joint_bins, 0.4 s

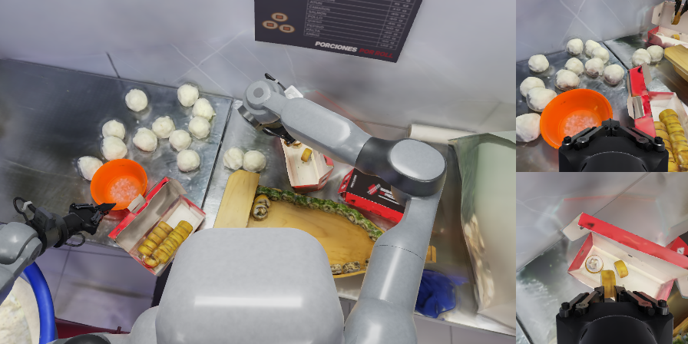R joints 26 66 -69 74 161 16 83, 609 -128 148, 24 -24 -94, -76 -65 -3, 16. L joints 144 -12 -86 -112 -59 13 21, 409 345 146, 61 -46 -64, -60 -80 0, 0. Camera -22 -46 1253, 43 1 -90, 0 -100 -1

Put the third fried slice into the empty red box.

122 129 127 122 127 127 124 41 128 128 128 128 128 128 128 0
